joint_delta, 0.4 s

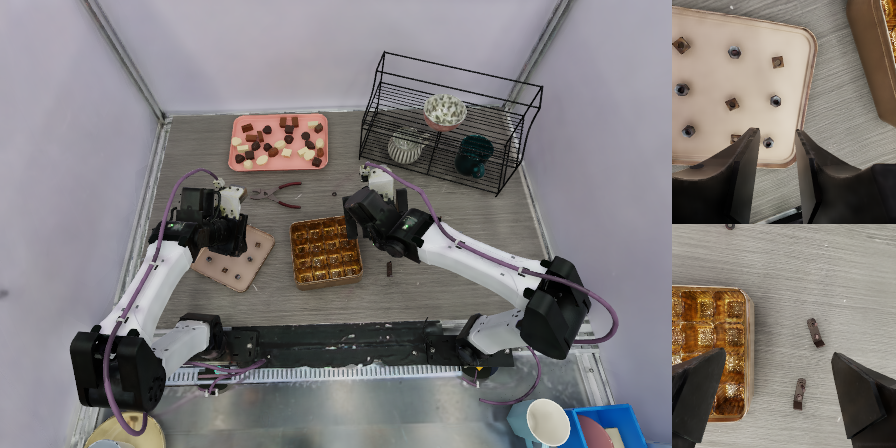R joints 52 83 62 -32 32 31, 275 -75 158, 74 8 -67, 15 -99 6, 88. L joints -4 61 42 -41 13 8, 231 257 105, 47 -25 -85, -30 -95 12, 30. Camera -133 0 939, 45 2 -89, 2 -100 -1

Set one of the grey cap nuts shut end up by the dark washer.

L451500412624455520501
